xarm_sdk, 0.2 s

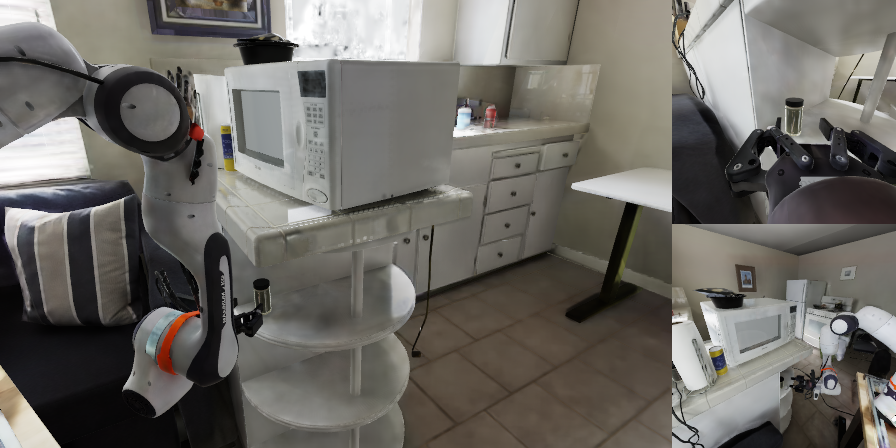R 559 46 -249, 95 31 -4, 31 -95 -1, 69. Camera 58 -629 276, 73 58 -36, 62 -79 0
arm.set_servo_cartesian([559.0, 45.6, -249.0, -162.0, -87.8, 0.4])
arm.set_gripper_position(668)

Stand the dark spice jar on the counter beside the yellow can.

arm.set_servo_cartesian([552.3, 45.4, -259.5, -177.9, -85.0, 14.9])
arm.set_gripper_position(664)
